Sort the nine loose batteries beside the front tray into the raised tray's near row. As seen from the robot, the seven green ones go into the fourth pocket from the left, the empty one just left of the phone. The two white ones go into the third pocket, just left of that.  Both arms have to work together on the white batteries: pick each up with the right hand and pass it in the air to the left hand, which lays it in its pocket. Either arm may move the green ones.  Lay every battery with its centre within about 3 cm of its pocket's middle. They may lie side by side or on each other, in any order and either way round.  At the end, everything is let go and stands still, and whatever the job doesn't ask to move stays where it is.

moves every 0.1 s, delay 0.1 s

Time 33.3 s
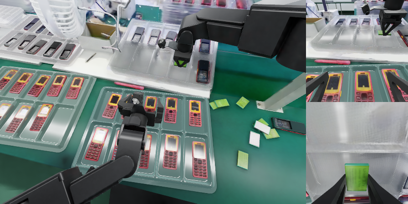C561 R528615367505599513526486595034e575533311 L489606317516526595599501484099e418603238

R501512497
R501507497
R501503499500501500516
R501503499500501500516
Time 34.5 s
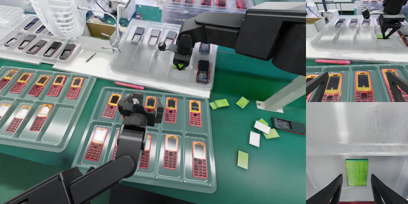C561 R529618367506599512527487595048e574534311 L489606317516526595599501484099e418603238

R518461483500502502515
R535463473501503503508
R542474462501503503500
R544486450498503504500
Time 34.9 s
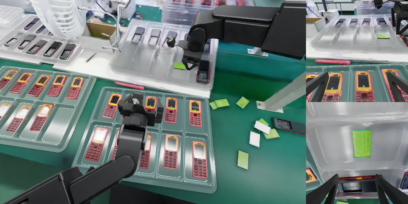C561 R540608358507599511532487594061e590530305 L489606317516526595599501484099e418603238

R542491448497503504500
R542496448497504503500e551489462
R543499448497505504500e547488459
R546501448497504502500
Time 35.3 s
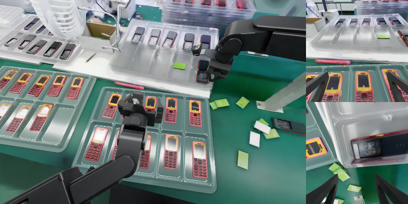C561 R559607339504600508540491591061e613527291 L489606317516526595599501484099e418603238

R547501450497506502500
R546506449497506502500
R546510448496506502500
R547512450497505502500
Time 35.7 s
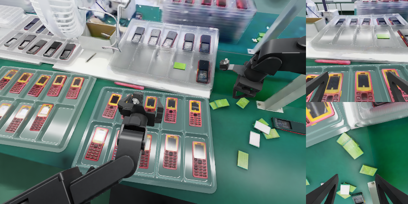C561 R578609321502600504549495587061e629524273 L489606317516526595599501484099e418603238

R548514452498505501500
R545522453497505500500
R542528456497505501500
R526533471498503500500
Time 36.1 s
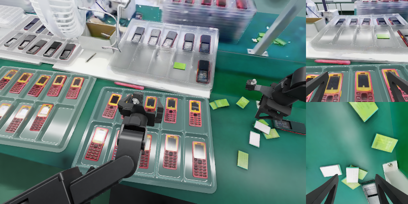C561 R596617303499600502555498584061e637522257 L489606317516526595599501484099e418603238

R517535486498503498500
R505526497
R501518501
R501507502
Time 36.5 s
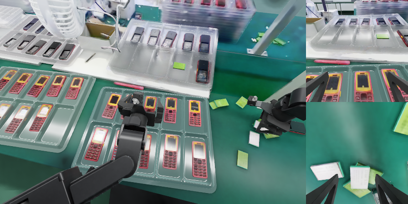C561 R601629297499600500557501582061e638525256 L489606317516526595599501484099e418603238

R502502500
hold
hold
R503502500
R506504499
